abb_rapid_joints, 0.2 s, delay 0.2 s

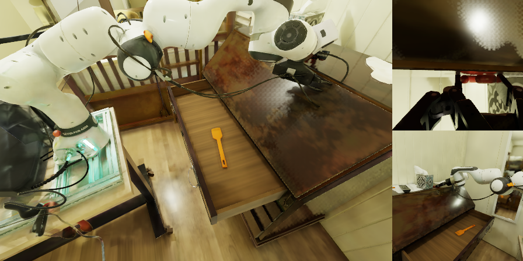R joints -21 70 9 -35 58 147 -79, 947 -225 386, 86 28 -43, -31 95 0, 47. Camera 253 -628 667, 25 65 -72, 90 -44 -8
MoveAbsJ [-21.1,70.2,9.4,-35.0,58.5,147.0,-79.4], vmax, fine, tool0;
g_MoveTo 47.4;

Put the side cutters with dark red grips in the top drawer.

MoveAbsJ [-22.8,63.1,10.6,-45.2,60.4,148.5,-82.8], vmax, fine, tool0;
g_MoveTo 7.7;
